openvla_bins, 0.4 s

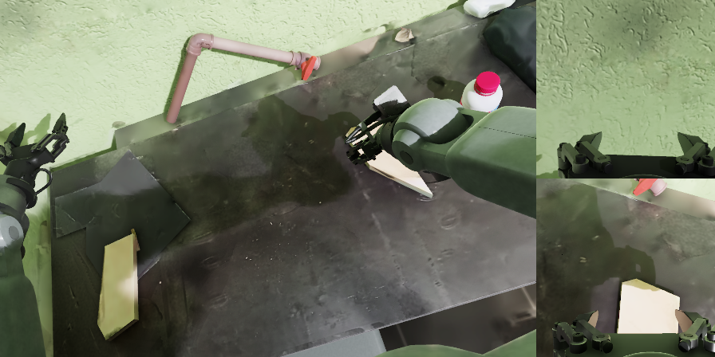R 205 -83 866, -6 -7 100, 79 -62 0, 88. L -447 -115 837, -5 -77 64, 97 -20 -15, 89. Camera 854, -22 -39 -89

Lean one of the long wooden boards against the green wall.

138 136 124 123 130 142 255 128 128 128 128 128 128 255
